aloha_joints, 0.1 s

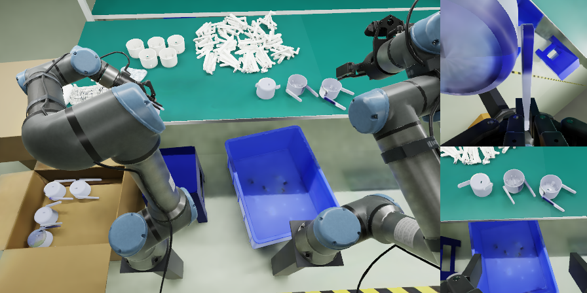R joints -72 -53 -111 -76 81 15, 378 -369 439, 52 0 -85, 0 -100 0, 88. L joints -59 -100 -100 -111 56 8, 465 257 229, -17 -76 -63, 63 -57 52, 7. Camera -192 38 1005, 52 -1 -86, -3 -100 -1
[-1.030, -1.737, -1.739, -1.940, 0.981, 0.140, 0.08, -1.260, -0.931, -1.935, -1.320, 1.410, 0.257, 1.00]

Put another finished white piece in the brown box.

[-0.911, -1.837, -1.750, -1.808, 1.052, 0.106, 0.00, -1.260, -0.931, -1.935, -1.320, 1.410, 0.257, 1.00]
